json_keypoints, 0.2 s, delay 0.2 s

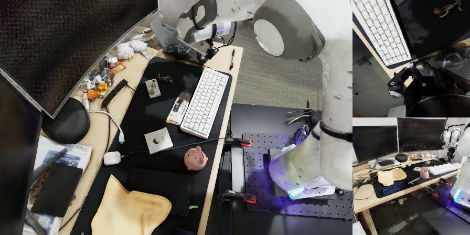R 321 -479 61, -3 -1 -100, 79 -61 -2, 38. Camera 396 226 839, 3 -46 -89, -100 -6 0
{"arm": {"points": [324.8, -478.9, 181.0, 298.3, -461.9, 61.7, 344.0, -497.0, 60.4]}}

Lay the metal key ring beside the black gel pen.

{"arm": {"points": [266.3, -514.1, 189.6, 256.1, -511.9, 69.6, 275.6, -516.8, 69.6]}}
